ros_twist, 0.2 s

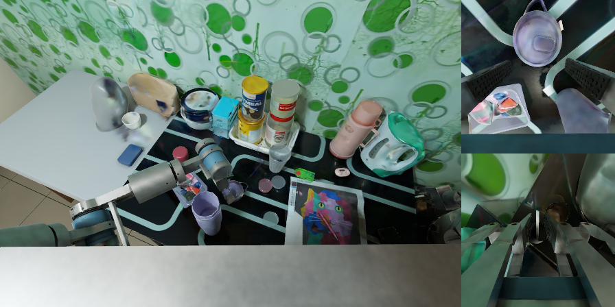R 435 -844 111, 37 -42 -83, -93 -21 -30, 22. L 435 25 164, 6 -12 -99, -87 -49 0, 92. Base. Camera 55 -2 1006, 57 0 -82, -1 -100 0

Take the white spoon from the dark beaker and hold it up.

right_twist: {linear: {x: 0.041, y: -0.043, z: -0.087}, angular: {x: 0.00, y: 0.00, z: 0.00}}
right_gripper: {position: 0.023}
left_twist: {linear: {x: 0.000, y: 0.000, z: 0.000}, angular: {x: 0.00, y: 0.00, z: 0.00}}
left_gripper: {position: 0.093}
cmd_vel: {linear: {x: 0.000, y: 0.000}, angular: {z: 0.00}}
